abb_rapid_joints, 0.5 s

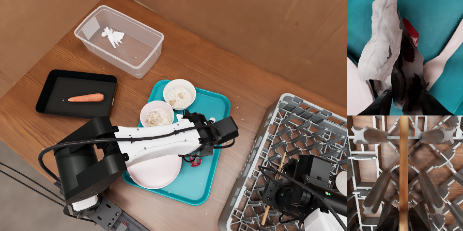R joints 11 96 63 -54 0 6, 305 -196 92, 10 2 -99, 7 -100 -1, 7. L joints -32 110 72 -49 -9 -69, 312 76 58, 13 10 -99, 59 -80 0, 25. Camera 133 27 773, 31 21 -93, 55 -84 -1
T_ROB_R: MoveAbsJ [10.9,95.7,63.5,-53.9,-0.1,6.0], vmax, fine, tool0;
T_ROB_R: g_MoveTo 7.1;
T_ROB_L: MoveAbsJ [-32.1,109.9,72.5,-49.2,-9.4,-68.9], vmax, fine, tool0;
T_ROB_L: g_MoveTo 25.3;

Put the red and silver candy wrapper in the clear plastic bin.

T_ROB_R: MoveAbsJ [11.0,97.4,61.3,-53.2,0.1,6.1], vmax, fine, tool0;
T_ROB_R: g_MoveTo 2.8;
T_ROB_L: MoveAbsJ [-32.8,109.1,73.0,-51.1,-9.9,-70.2], vmax, fine, tool0;
T_ROB_L: g_MoveTo 26.1;
